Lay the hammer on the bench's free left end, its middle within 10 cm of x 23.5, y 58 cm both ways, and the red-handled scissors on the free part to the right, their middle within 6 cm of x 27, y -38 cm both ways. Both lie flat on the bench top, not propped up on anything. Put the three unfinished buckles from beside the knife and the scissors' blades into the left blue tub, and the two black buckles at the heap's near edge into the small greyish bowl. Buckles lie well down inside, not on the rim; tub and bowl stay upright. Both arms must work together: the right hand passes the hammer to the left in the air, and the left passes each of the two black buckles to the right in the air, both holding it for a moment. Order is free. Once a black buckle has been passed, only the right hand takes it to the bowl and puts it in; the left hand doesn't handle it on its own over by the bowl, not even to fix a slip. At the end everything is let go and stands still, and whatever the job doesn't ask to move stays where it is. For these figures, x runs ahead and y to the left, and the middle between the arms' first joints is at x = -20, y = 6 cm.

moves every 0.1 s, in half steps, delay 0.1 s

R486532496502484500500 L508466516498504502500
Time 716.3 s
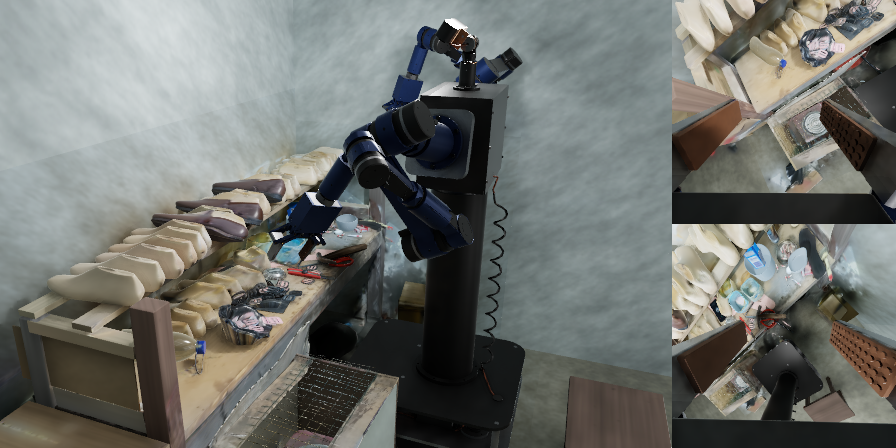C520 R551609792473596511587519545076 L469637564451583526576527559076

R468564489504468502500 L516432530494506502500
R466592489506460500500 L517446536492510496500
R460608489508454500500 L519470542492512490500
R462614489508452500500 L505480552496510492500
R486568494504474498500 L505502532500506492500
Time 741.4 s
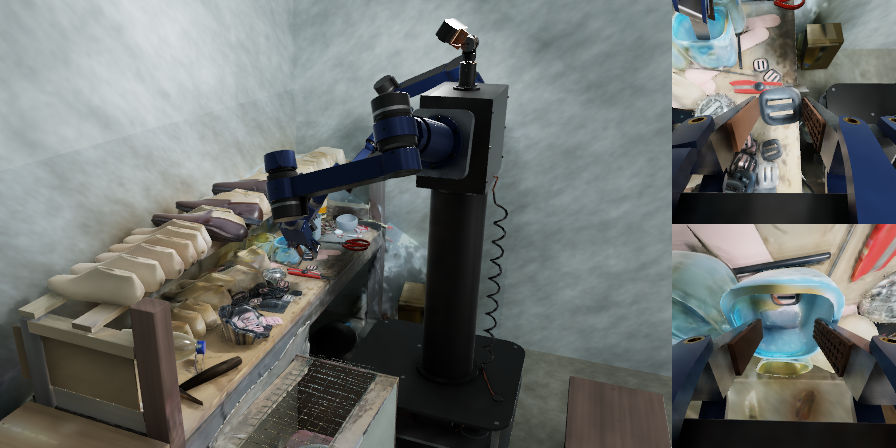C520 R459711771454588515468499405051 L476700717522580556593500462045

R579456459460494481495
R583470445448494479495
R559464437438494489492
R531460434436494501493
R513474468460500503495
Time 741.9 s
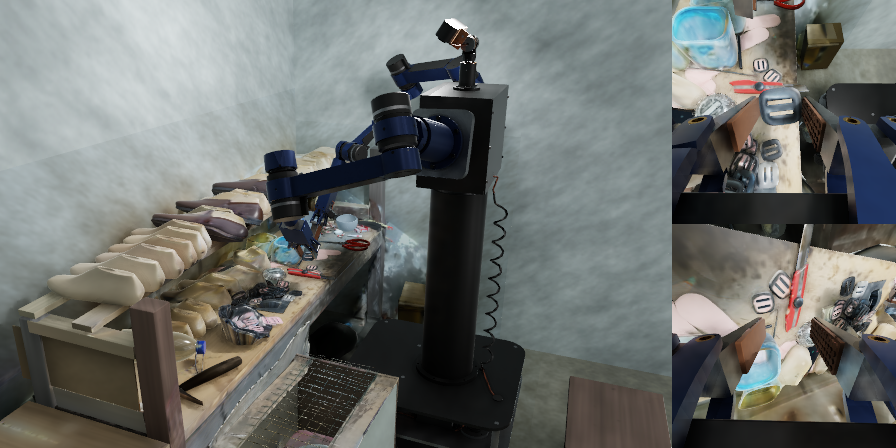C520 R479698752467586462475453415042 L476700717522580556593500462045

R512482474468500499492
R511476462466496501493
R511474458462500499495
R507474460464498501500
R499478446460498503495
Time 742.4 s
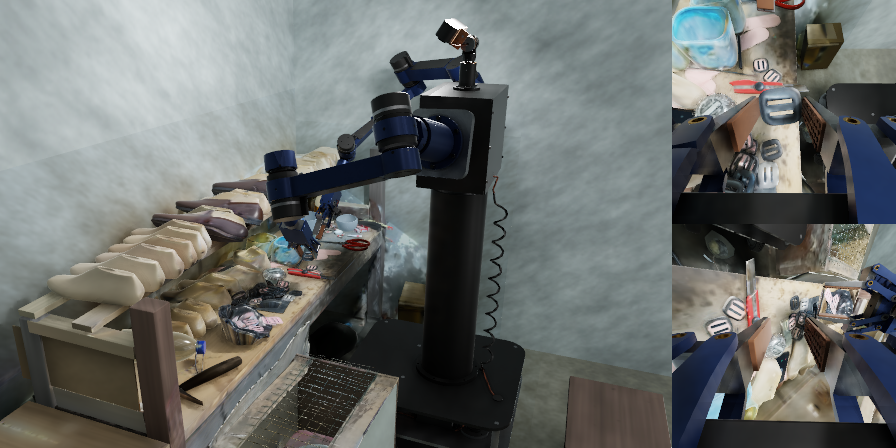C520 R482692742467571437479430432034 L476700717522580556593500462045

R501484428452498501495
R493508436472500498500
R485528448
R493516466
R500504490
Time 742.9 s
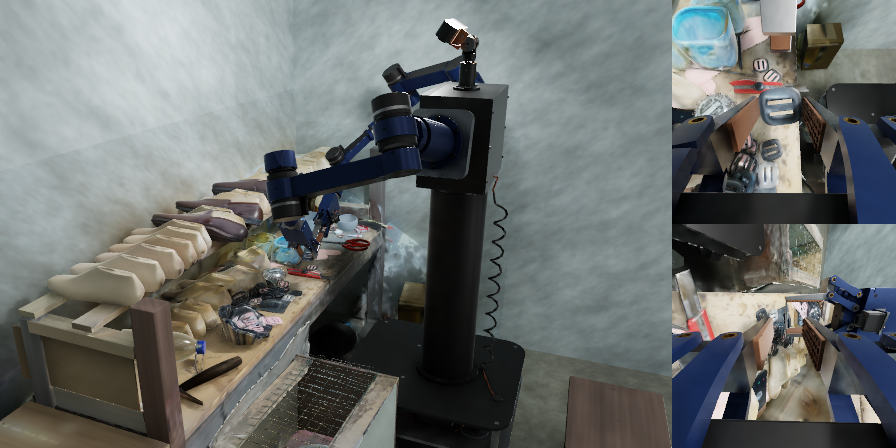C520 R480692727468553421480415451030 L476700717522580556593500462045

hold
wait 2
R492510492500500500495
R484522482498500502495
R486524474498500500492
R490522472500500498492
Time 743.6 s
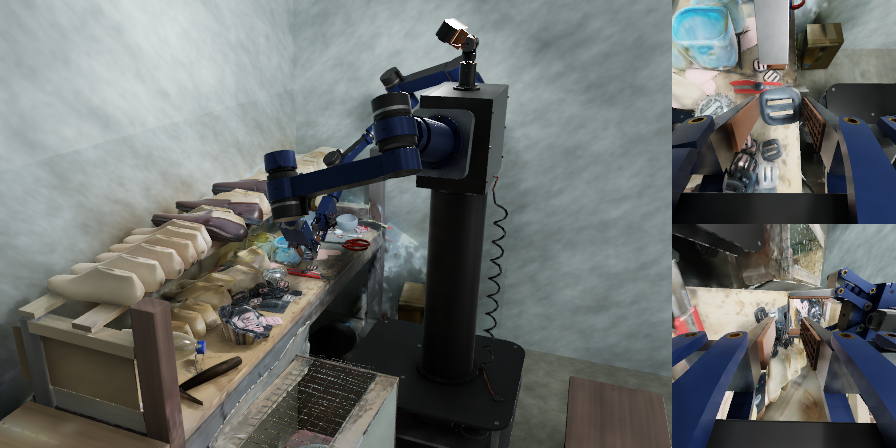C520 R478695724468552421481415451025 L476700717522580556593500462045

R490516472500498500492
R490516474500500500494
R496510486500500500492
R502502494500498500493
R500500502500500500494
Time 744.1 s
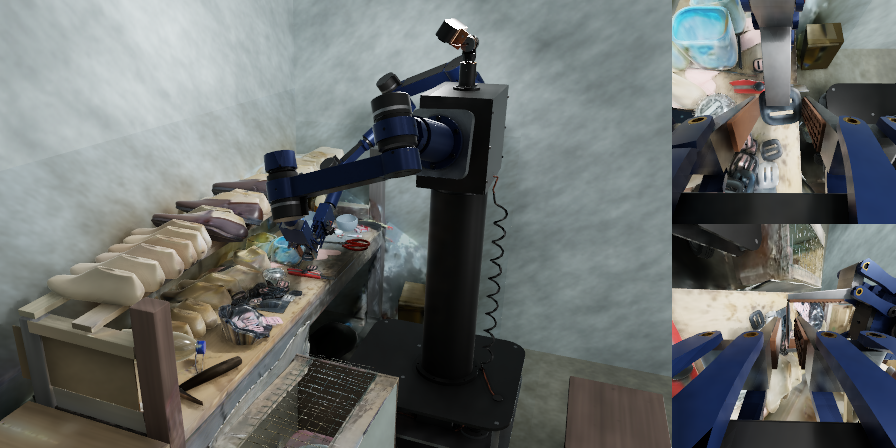C520 R476699718468553421480415451011 L476700717522580556593500462045

R500500500500500500495
R500500500500500500495
hold
hold
hold
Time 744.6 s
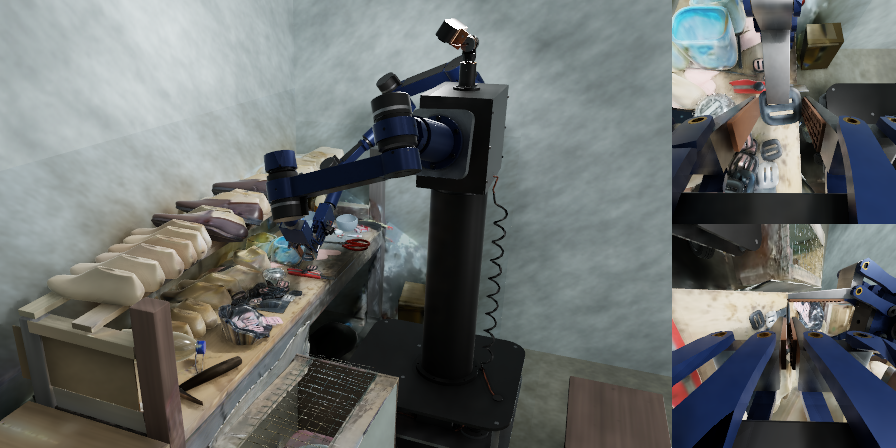C520 R476699718469552421480415452002 L476700717523580556593500462045

hold
R498500500500500500506
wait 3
L498500500500500500516
L500500500500500500516
L500500500500500500512
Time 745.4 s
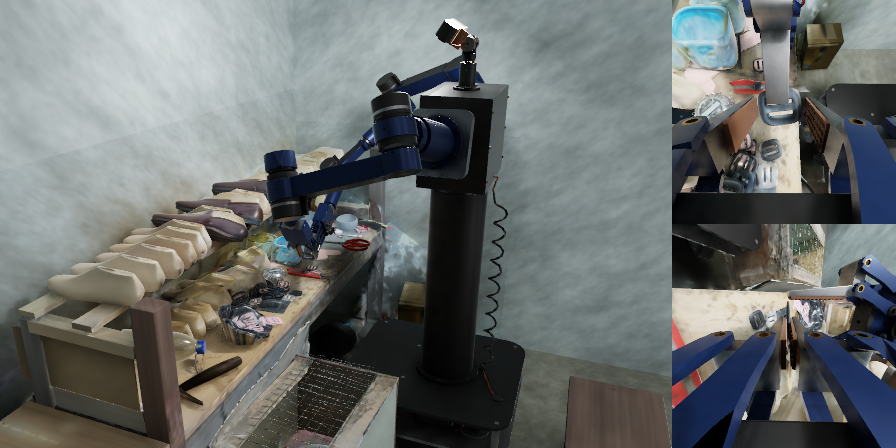C520 R476699718468552421480415451002 L476700717523580556593500462053

hold
R512484526 L492476484
R523470554 L487454466
R530480593516490506500 L475510464484486506500
R540494617532478513500 L469570465468470509500
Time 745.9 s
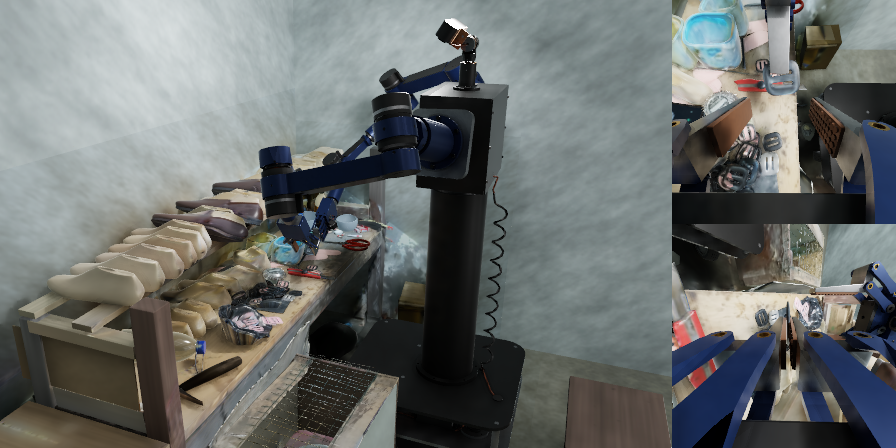C520 R481696730471556422484417446002 L472697711518583552595500468059

R540500625536474515500 L484594480470474510496
R540504623536474515500 L490604494472478510500
R538504623534474515500 L504584508484488504500
R540502623534474513500 L512560520
R540504625536474513500 L506538514
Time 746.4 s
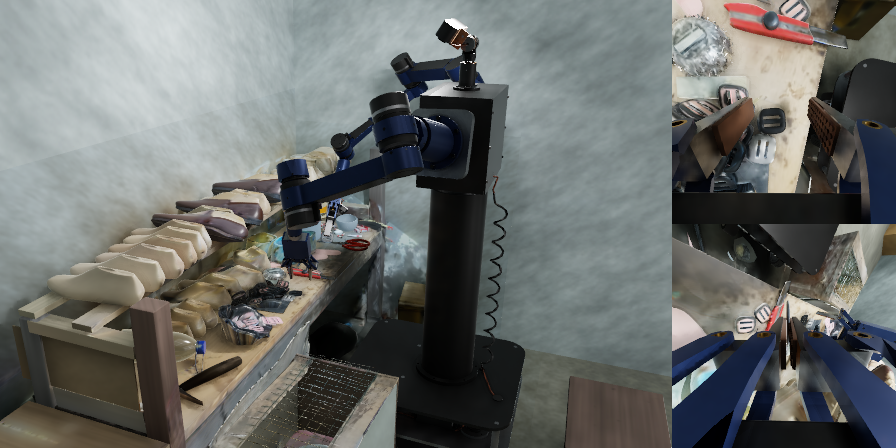C520 R491697760479575437509437423002 L469719710506593537599501484056

R540504625536472515500 L504522508
R542504623536474515500 L504510504
R542504621536474515500
R542504623536474513500
R542504623534474513500
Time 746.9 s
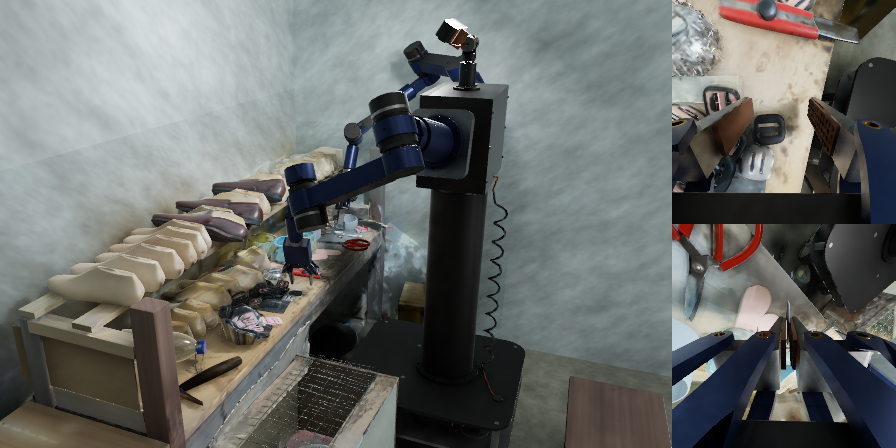C520 R503698793482590461538469413002 L470723711506593537599500484056

R538506625534474515500
R536508627536476515500
R530512625536474513500
R524514626536474513500
R520516626536474513500
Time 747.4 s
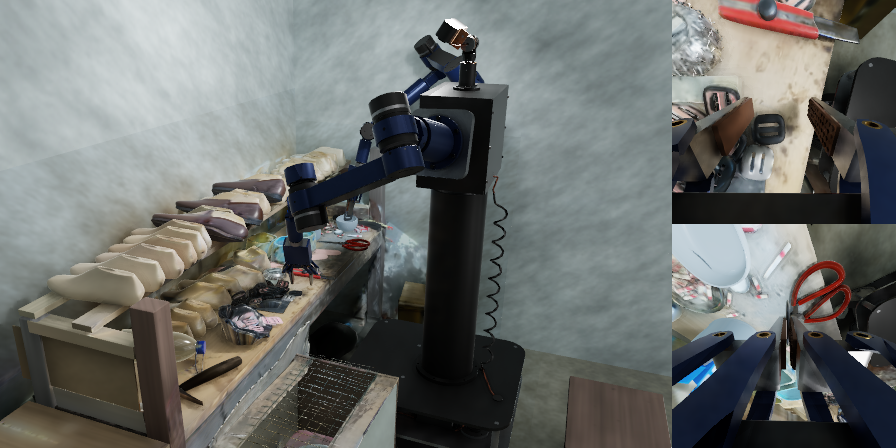C520 R511701831474596490564509424002 L470723711506593537599500484056

R520518626534474513500
R508538602528480510500
R499556580522486506500
R487566538510492502500
R482570510
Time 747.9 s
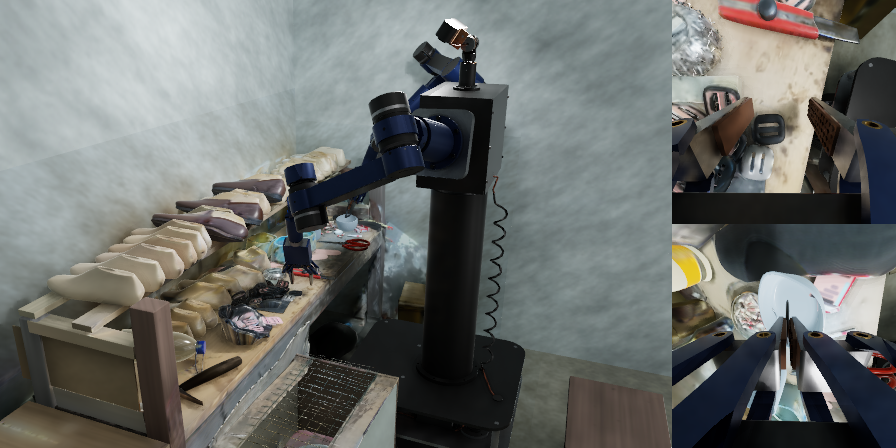C520 R512712857466594508574532441002 L470723711506593537599500484056

R484552498
R490532496
R494516498498500500514
R500504502500500500514
R500500500500500500510
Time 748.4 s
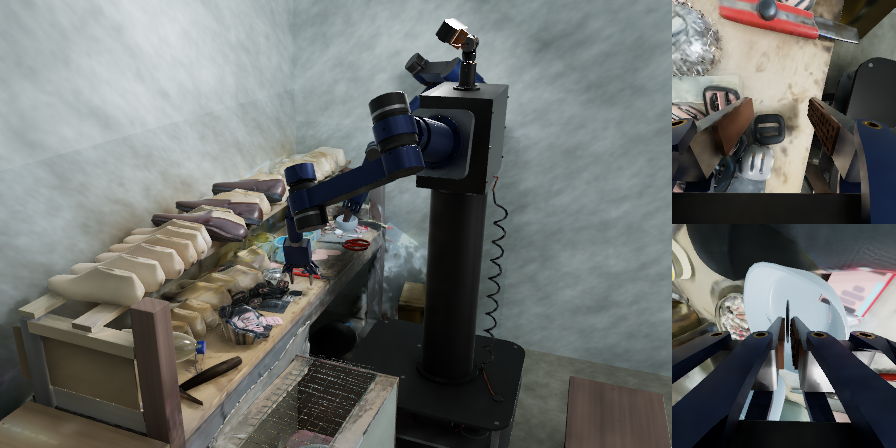C520 R509720856467594507575531441009 L470723711506593537599500484056

hold
hold
hold
hold
R508474496 L500514506
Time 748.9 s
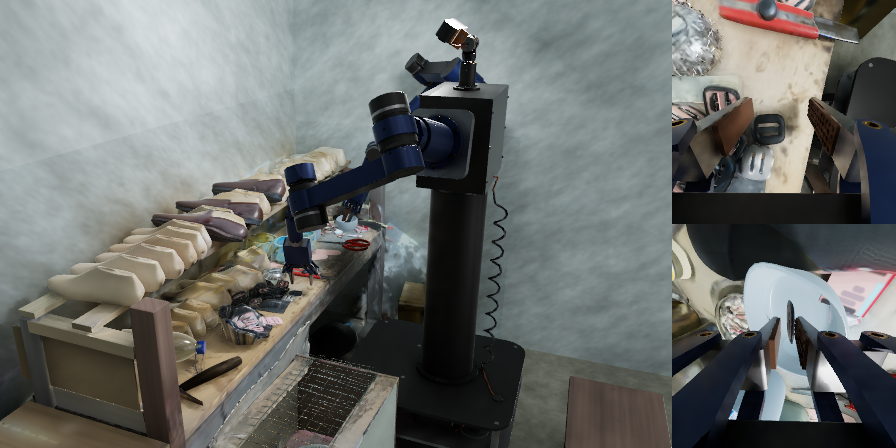C520 R509720856467594507575531441014 L470723711506593537599500484056

R518448494 L500528514
R522432488500504500500 L504528510
R522426476498508502500 L506524502
R511444436494518504500 L496514494
R500464398490530504500 L488506490
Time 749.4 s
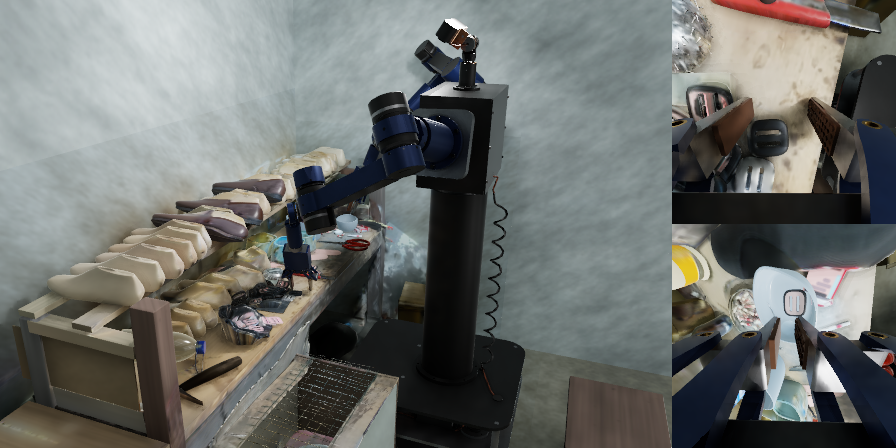C520 R514706850466594507570530435014 L470729713506593537599500484056

R494474382488528504500 L486502490
R492476382488528504500 L486500490
R482488384488530504505 L496500492
R470498383488530504505 L506500494
R456510383488530504511 L510500494
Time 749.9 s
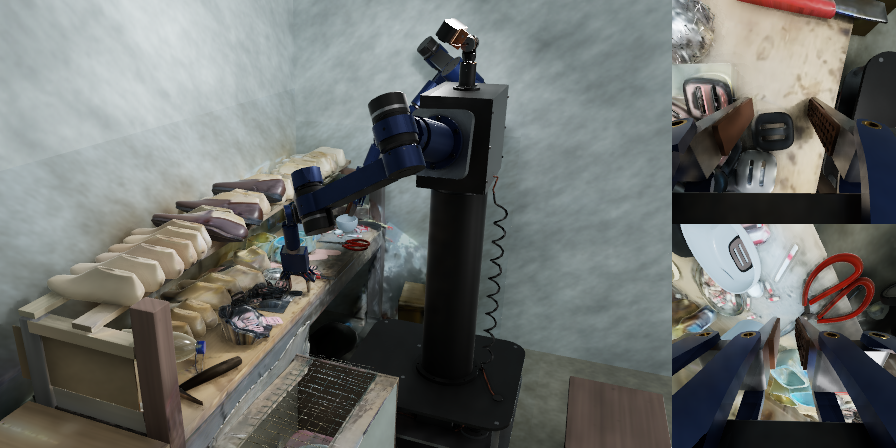C520 R510700816465593508541523412017 L468729711506593537599500484056

R446520387488530504509 L512500492
R444526389488528504514 L514500492
R442528389488528504510 L514502492
R442528387486530504514 L504478492498502500500
R442528387486530504510 L496454492494502500500
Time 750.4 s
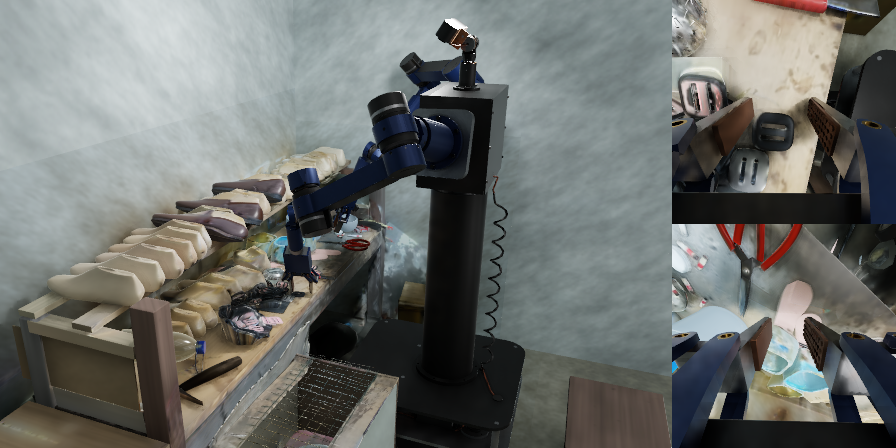C520 R496706791464593508513514402034 L471729708506593537599500484056

R444528389488530504514 L482456482478506506500
R442526387488530504510 L479468468462512509500
R444532395488528504513 L488490490478506506500
R446536401488526504509 L500512510
R461546441494514502506 L502512500
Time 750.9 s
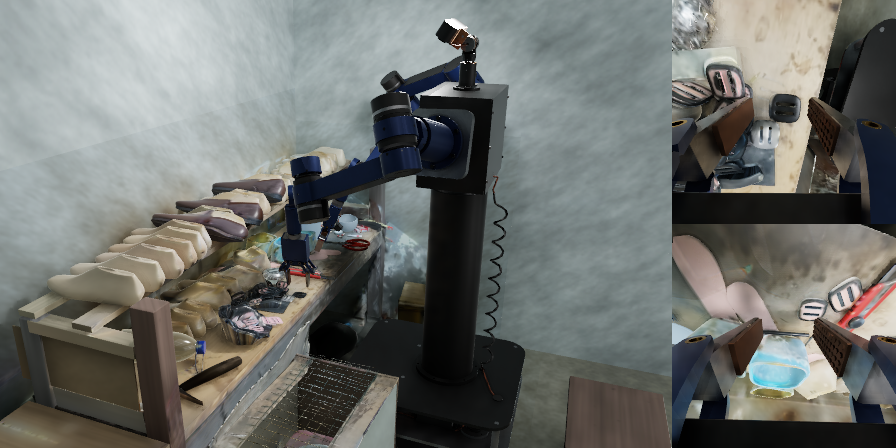C520 R479715761463592509480501402054 L467722704503598518598501479056

R472552482 L502504500
R486538500
R494522498
R498510500
hold
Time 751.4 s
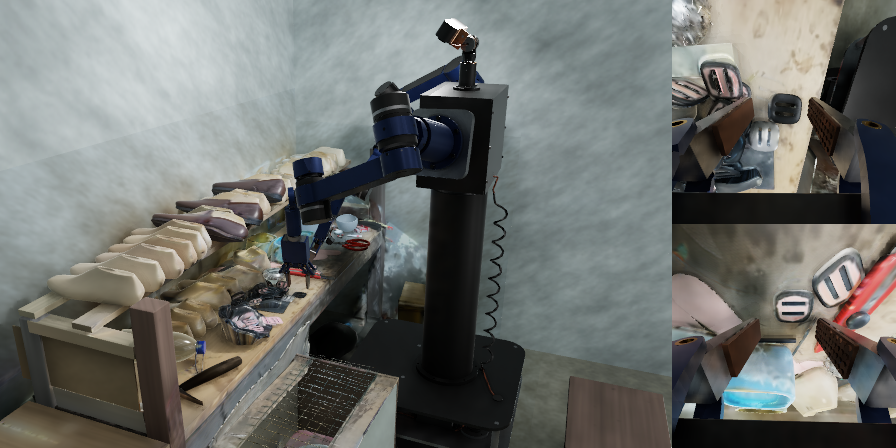C520 R475723759463592509478501402055 L467723704503598518598501479056

hold
hold
R500508496500508500500
R502518490500518500500
R500518490500512500500
R496516496
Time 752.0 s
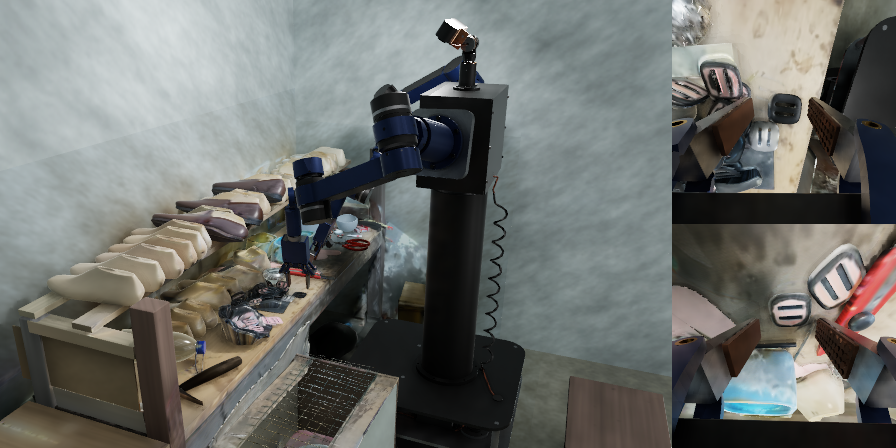C520 R475726757463592512471500404055 L467723704503598518598501479056

R496516500
R496514502
R498508500
hold
R500500500500500500495
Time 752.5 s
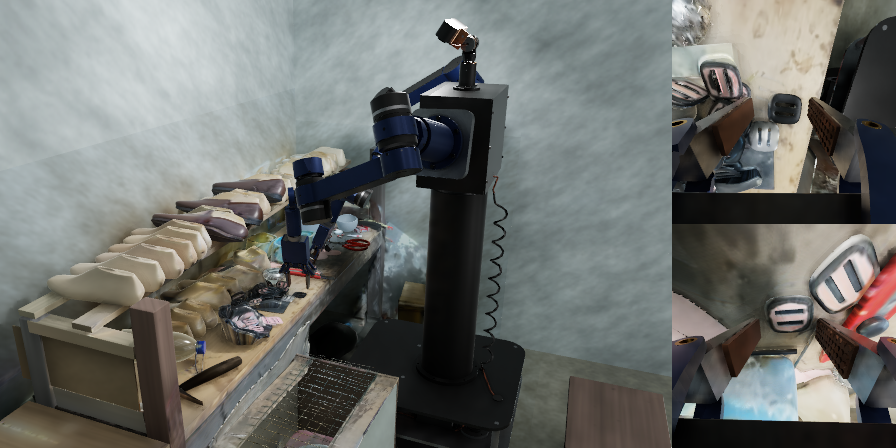C520 R474729758463592512470501405055 L467723704503598518598501479056

R500500500500500500495
R500498500500500500495
R500496500500500500492
R500498500500500500492
R500500500500500500492
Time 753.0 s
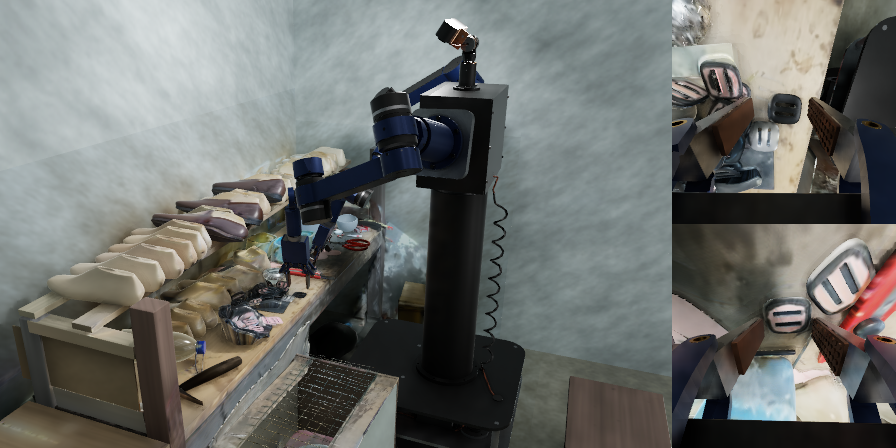C520 R474728758463592512470501405046 L467723704503598518598501479056

R500500500500500500492
R498498500500500500495
R500500500500500500492
R500500500500500500495
R500500500500500500495
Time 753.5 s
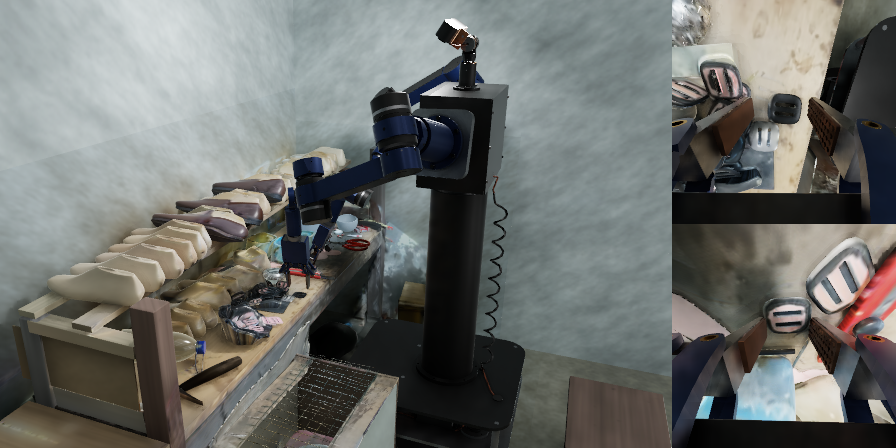C520 R474728758463592512470501404043 L468723704503598518598501479056

R500470500500500500495
R500442502500500500506
R498410510502502508500
R502388516504504516500
R469408542506504516500
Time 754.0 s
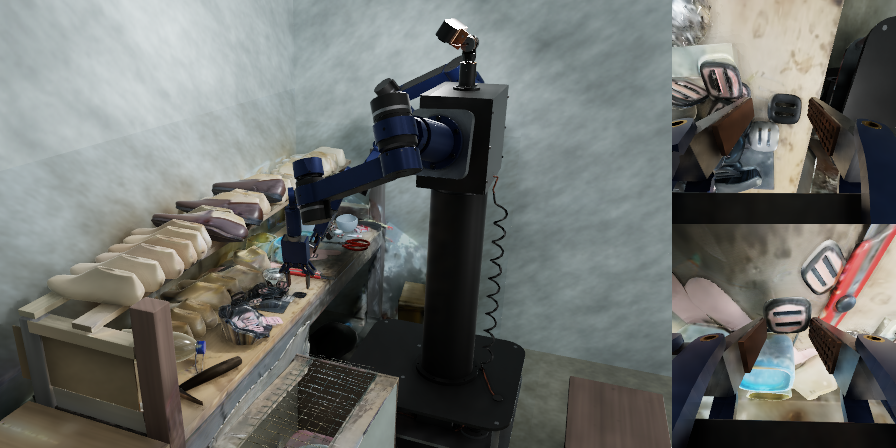C520 R475710759458590514469500405043 L468723704503598518598501479056

R439436565506504512500
R435470559504502508500
R441498545
R456514527
R466522515
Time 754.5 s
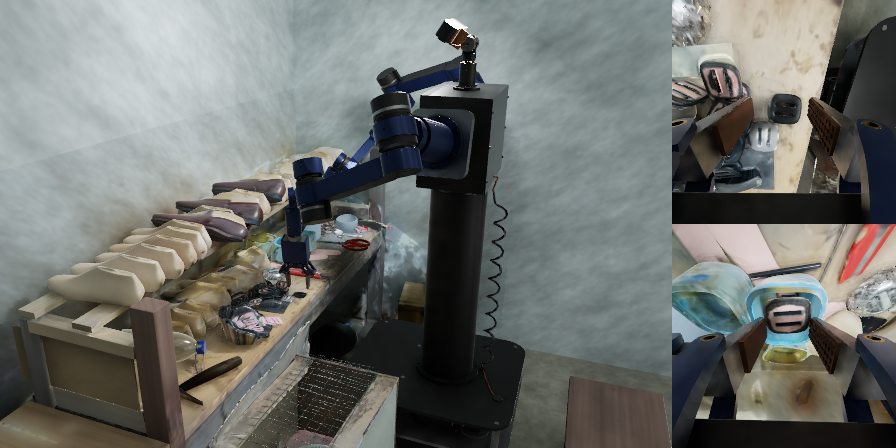C520 R461703772453587517467501406043 L468723704503598518598501479056

R478542508
R484556506
R490558502
R494554502
R498532500500500500514
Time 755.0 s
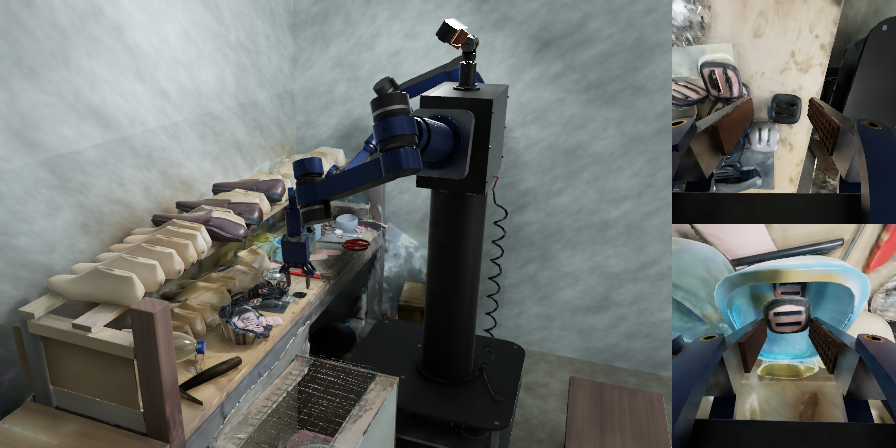C520 R455717775453587517467501406043 L468723704503598518598501479056

R502508498500500500508
hold
hold
hold
hold
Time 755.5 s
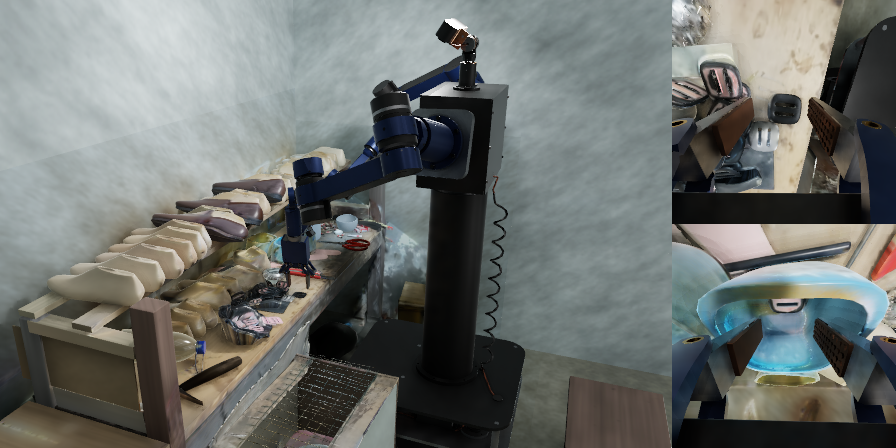C520 R455718774453587517467501406052 L468723704503598518598501479056

R508472496
R516446492
R538438483500484492500
R560440473500470484500
R575466463502456474500
R587492453503440466500
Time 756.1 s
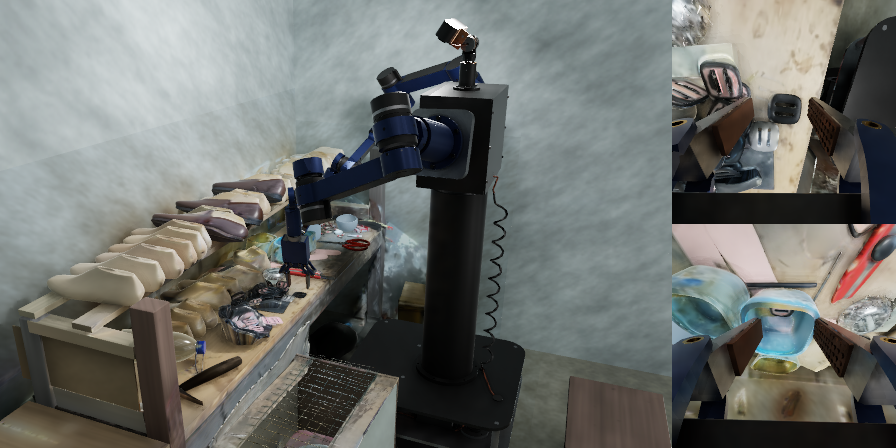C520 R469705767462592508491505401052 L468723704503598518598501479056

R573514437501440466500
R557532425503440466500
R545544425502448470500
R533550435500458474500
R517554460500476486500
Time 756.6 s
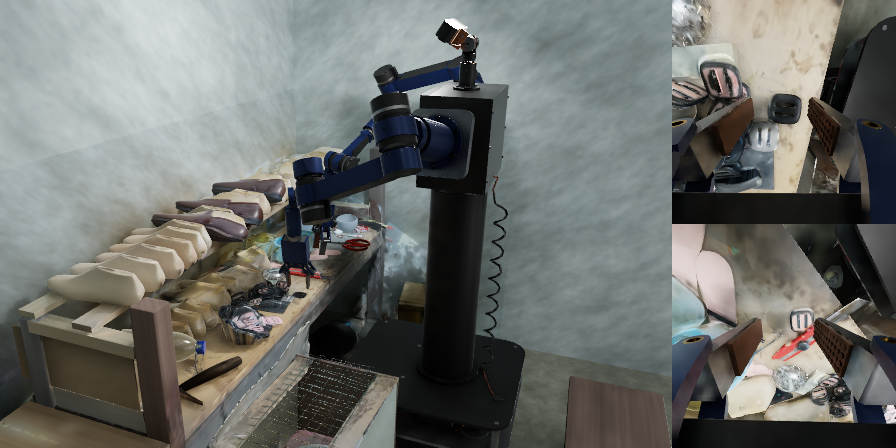C520 R484713752489599498541502409052 L468723704503598518598501479056

R500554482
R502538496
R502522498
R500510498
hold
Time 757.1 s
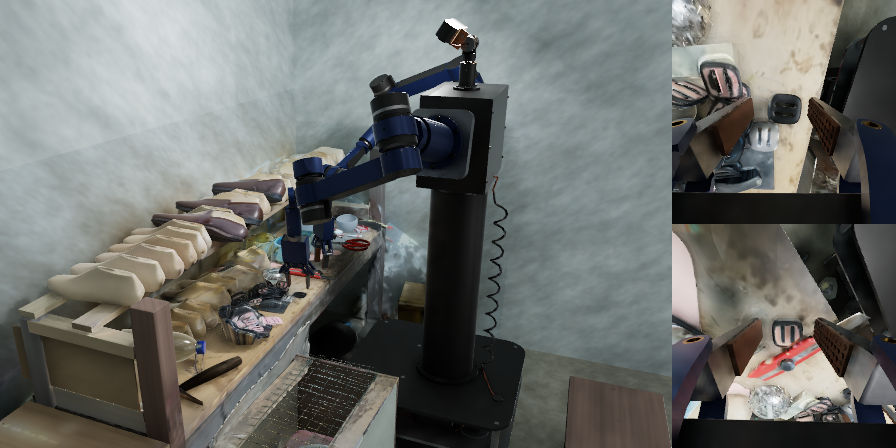C520 R485723748493600497547501412052 L468723704503598518598501479056

hold
hold
R496512500
R494526500
R496526498
R496522496
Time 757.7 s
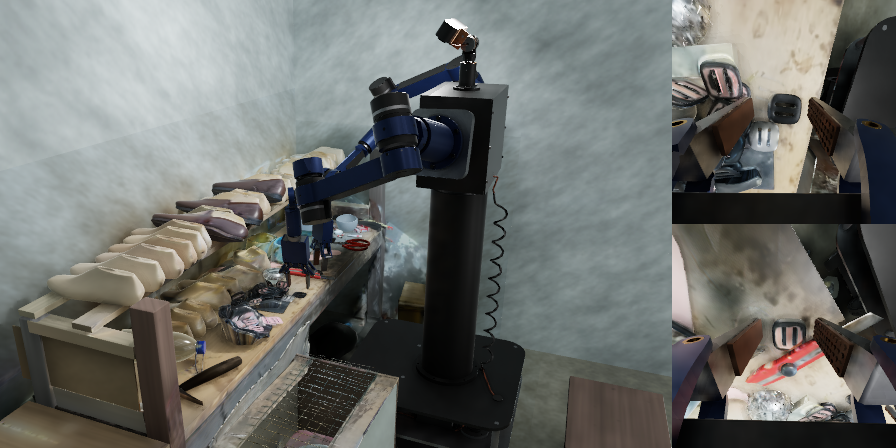C520 R484726748493600497547501412052 L468723704503598518598501479056

R490512492 L504510500498500500500
R482504488 L508522502
R480502488 L508522504
R480500488 L506516502
R500500498 L504514502
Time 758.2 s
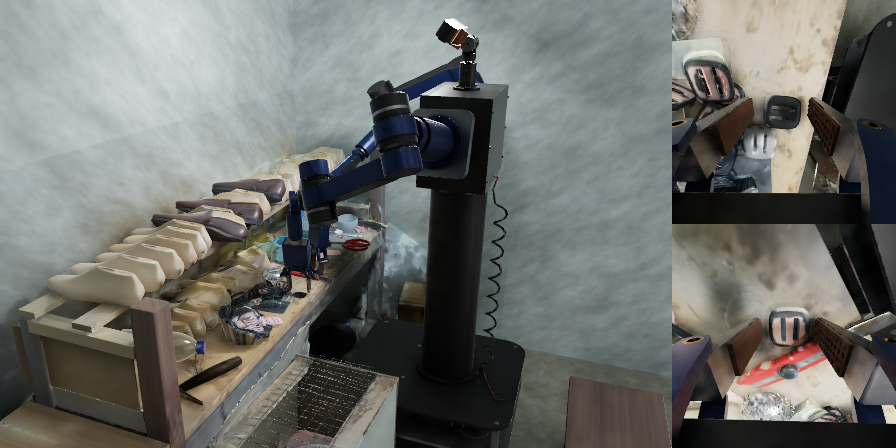C520 R480729746493600497547501412052 L468727704503598517598501479056

R518502508 L502516502
R512502510 L502510502
R504502504
R500502500500500500495 L500500500498500500495
R500500500500502500495 L500500500498500500495
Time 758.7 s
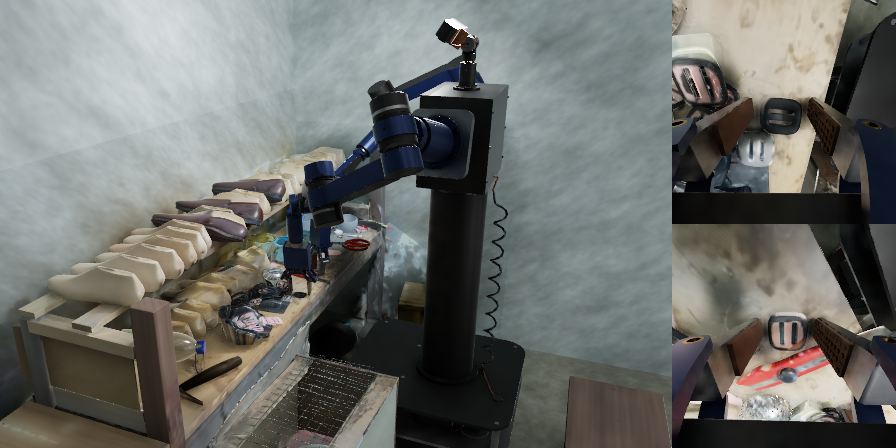C520 R482729746493600497547501412051 L469729704503598517598500479055

R500498500500502500492 L502498502500500500492
R500496500500500500492 L500496500500500500492
R500496500500500500492 L498496498500500500492
R500498500500500500492 L500498500500500500492
R500500500500500500492 L500500500500500500492
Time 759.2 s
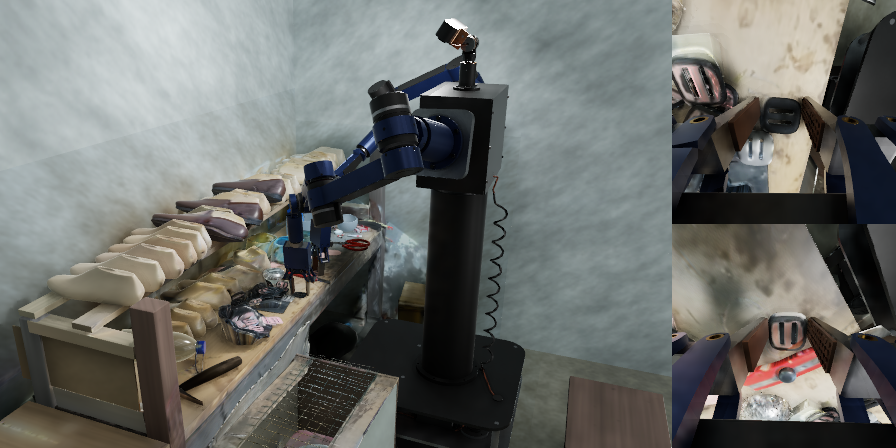C520 R482729746493600497547501412039 L469729704504598517598500479043

R500500500500500500492 L500500500500500500495
R500500500500500500495 L500500500498500500495
R500500500500500500506 L500500500498500500506
hold
hold
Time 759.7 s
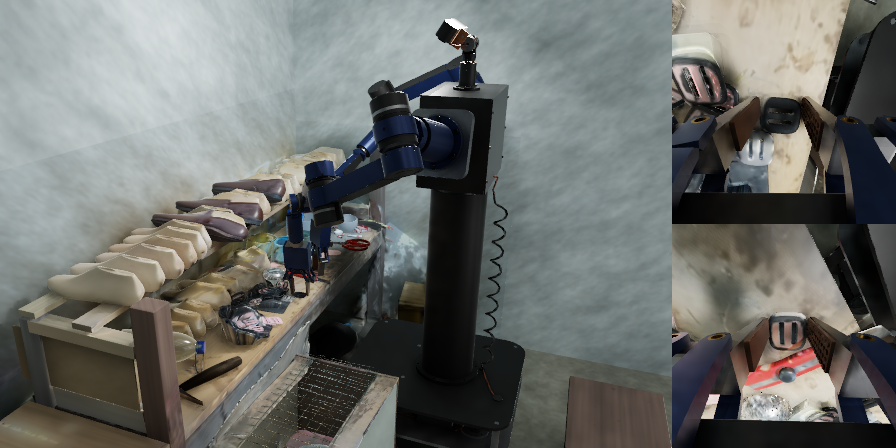C520 R482729746493600497547501412038 L469729704503599517598500479043

hold
R498468502 L500474500
R498438504500502500500 L500446500
R490424518498534520500 L504418514524510494500
R486424526497562536500 L512398526548518487500
R496454522500536522500 L498440504528510492500
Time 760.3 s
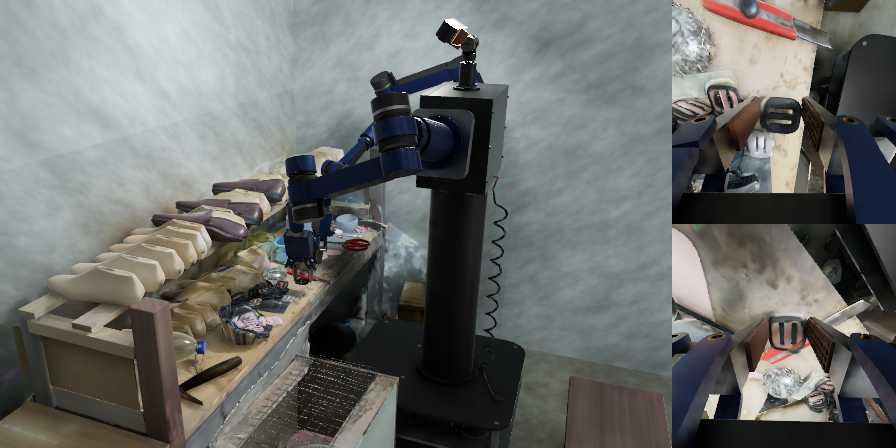C520 R480714749479598500522505402038 L472712709511593534596499472043

R492458526498540526500 L502452514528508492500
R479438536495570540500 L523426542548516485500
R455452565499556532500 L515444540540510485500
R429472585500536522500 L513470544530504486500
R427488581500528516500 L510488526514502494500
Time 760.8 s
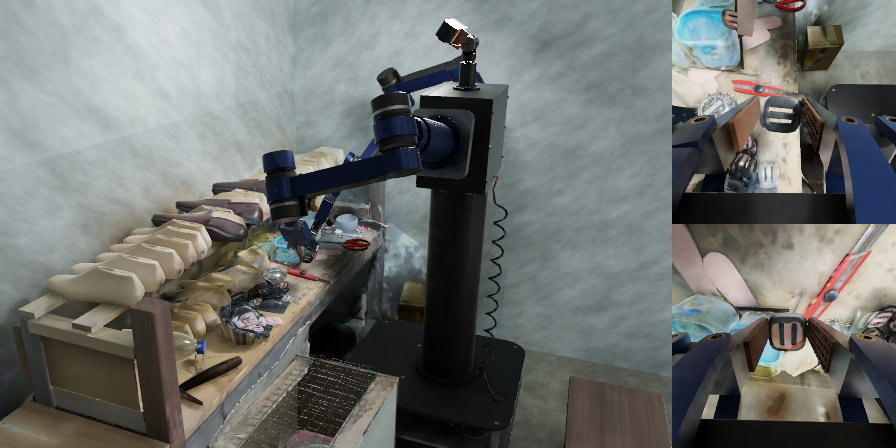C520 R470702762456589513476502403039 L477698718525575561592501461043

R435500569500520512500 L500500504
R449514541500510506500
R464524521
R476540510
R482554506
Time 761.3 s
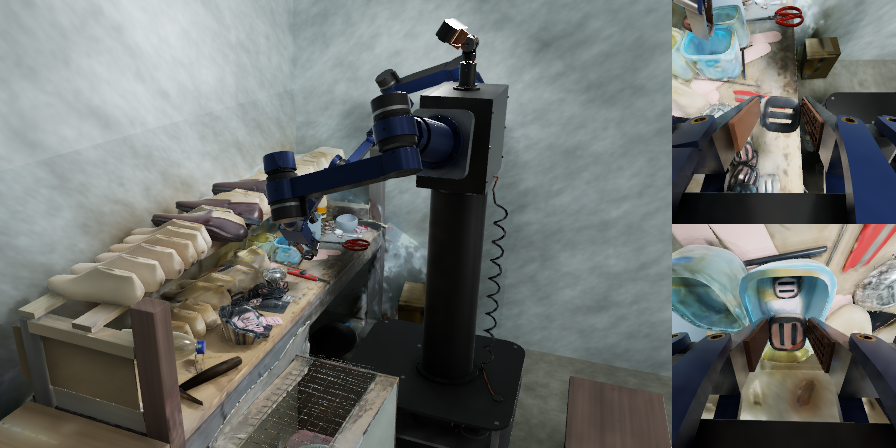C520 R456707774453586517467501406039 L476698719525575562593501462043

R490560502
R494560502
R498534500500500500514
R502508498500500500508
hold
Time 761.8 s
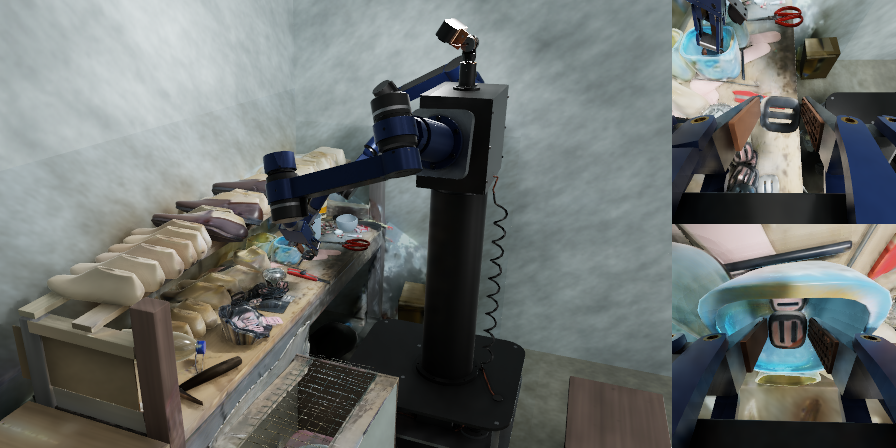C520 R455718774453586517467501406044 L476698719525575562593501462043

hold
hold
hold
hold
R508472496
R516444492
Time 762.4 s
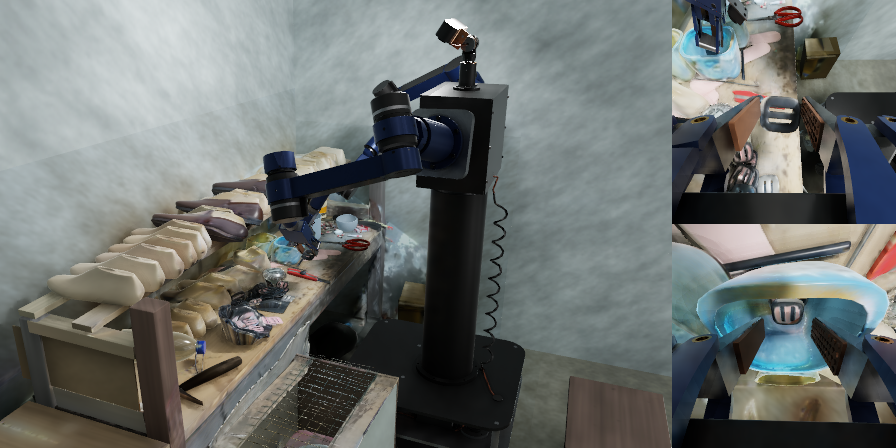C520 R456716773453587517467501405047 L476698719525575562593501462043

R542438481486498492500
R571442467472496486500
R579454457458494481500
R583472445448492477500
R555464437438494491495
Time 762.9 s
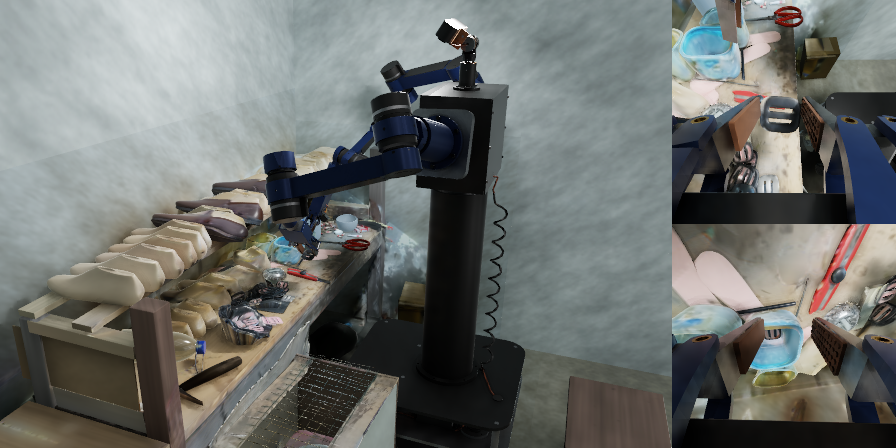C520 R475703761467593486471476407047 L476698719525575562593500462043

R531458432436494501495
R515472466462498501493
R512480470468500499492
R509476462466498503492
R511476460462500501495
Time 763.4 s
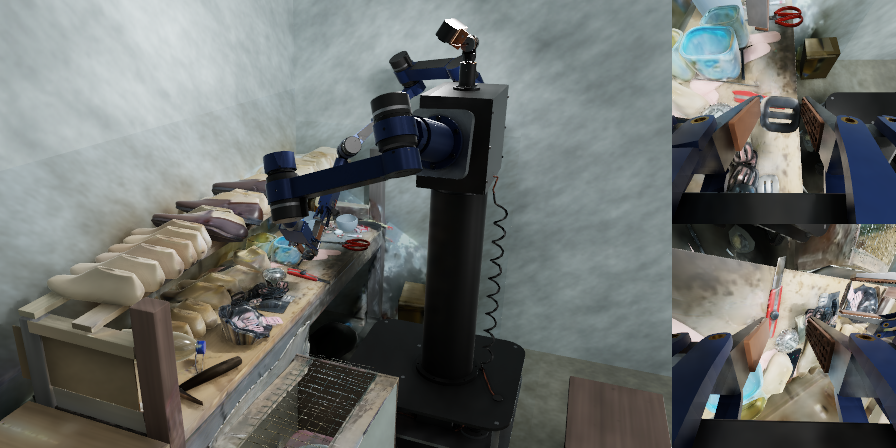C520 R480696747468579448477440423037 L476698719525575562593500462043

R511474460464498501500
R499476446458500501495
R501484428452496501495
R491508436472500500500
R483528446
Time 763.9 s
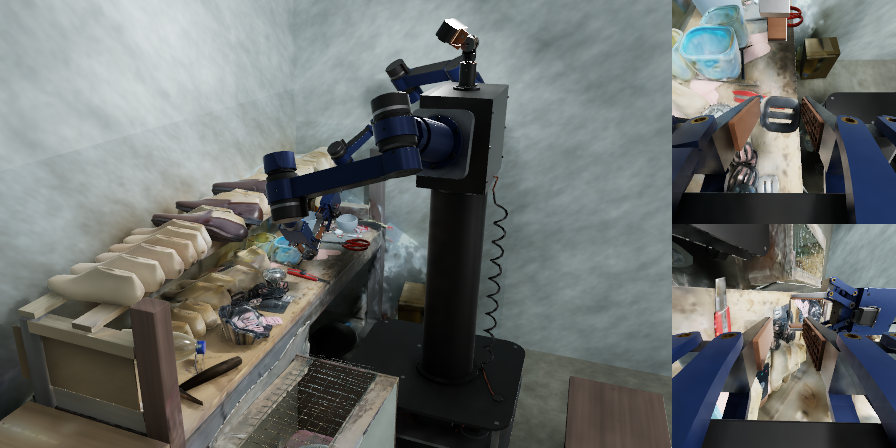C520 R481691731468553422480415451030 L476698719525575562593500462043

R493516468
R500504490
hold
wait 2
R492508490500500500495
R484518478500500502495
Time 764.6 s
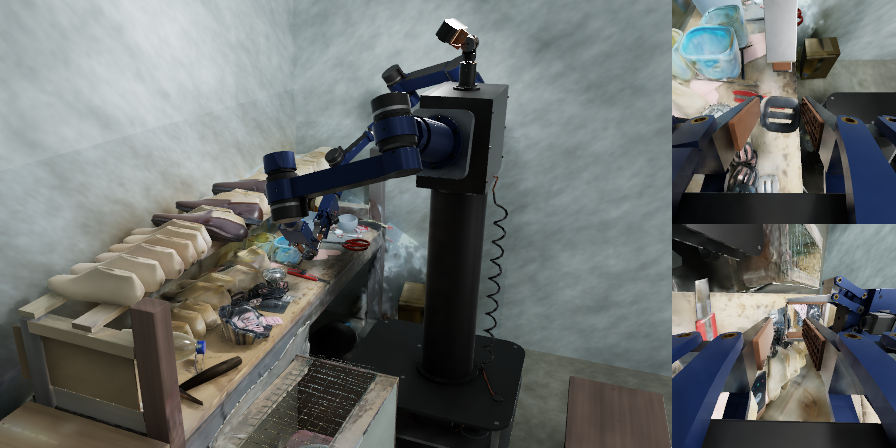C520 R479693727468553421480415451029 L476698719525575562593500462043

R486520470500498502492
R488520470500500500492
R490518472500500500492
R492516474500500500494
R494508486500500500492
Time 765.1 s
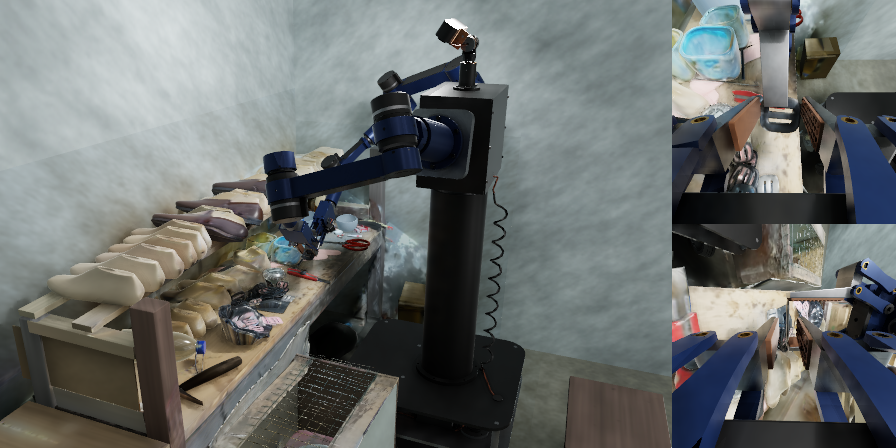C520 R475698719467553421481415451016 L476698719525575562593500462043

R500502496498498500493
R500500500500500500494
R500500502500502500495
R502500498500500500495
hold
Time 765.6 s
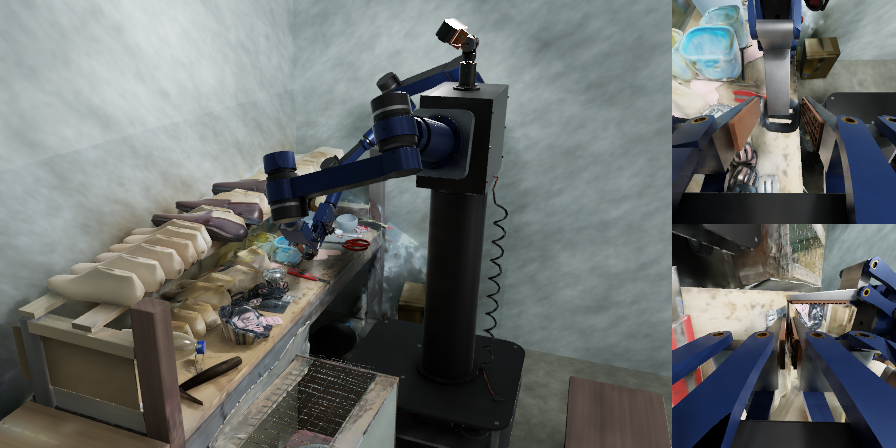C520 R475699718468552421480415452003 L476698719525575562593501462043

hold
hold
hold
R500500500500500500506
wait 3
L500500500500500500517
L500500500500500500517
L500500500500500500512
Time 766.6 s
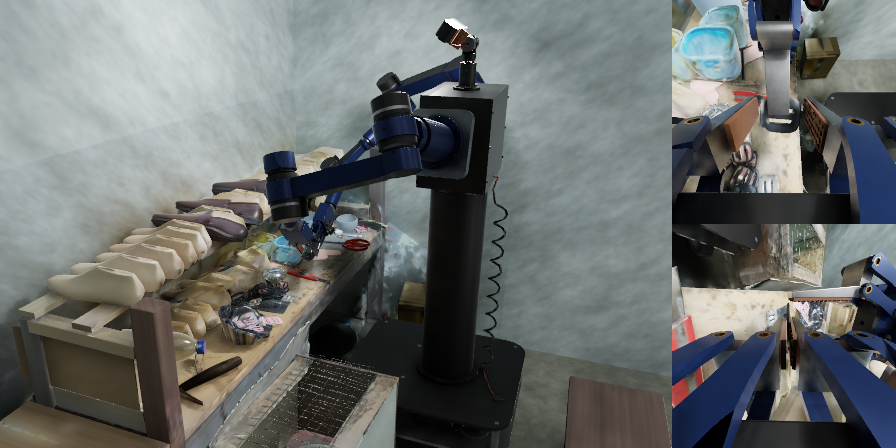C520 R475699718468552421480415451002 L476698719525575562592501462052

hold
R510484526 L494478482
R521470554 L487458466
R530482593516488506500 L485444452
R540496617532476513500 L491436440
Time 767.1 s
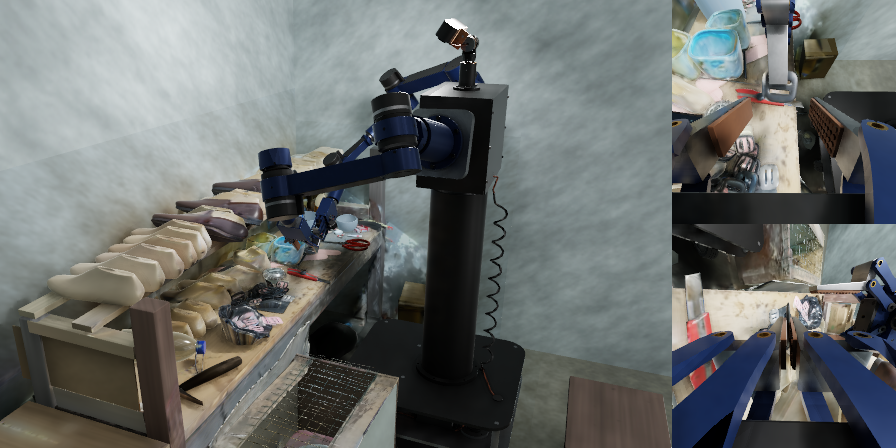C520 R479696727469554422482416449002 L475692714525575562593500462059

R540500625536474515500 L497446446
R540502625536474513500 L503456454
R540504623536474513500 L502478474
R540504623536474515500 L496496494
R542504623534474515500
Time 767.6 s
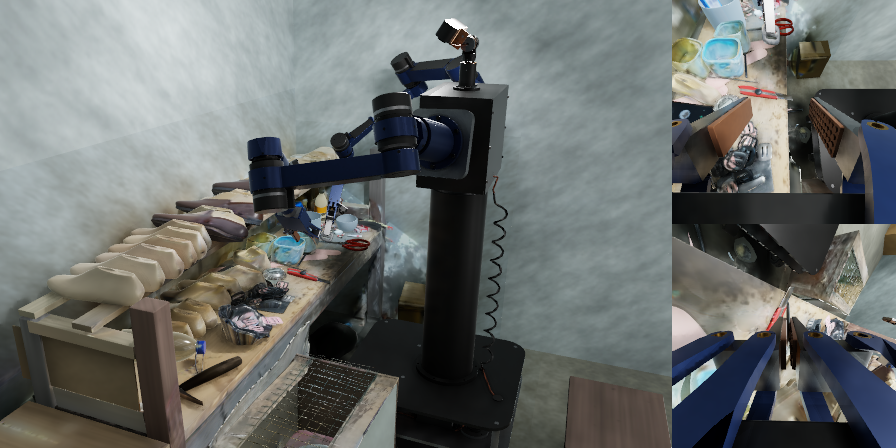C520 R491697759479575437509437423002 L476682703525575561592500462059

R542504623534474515500
R542504623536474513500
R542504623536474513500
R542504623536474515500
R544504623536474513500
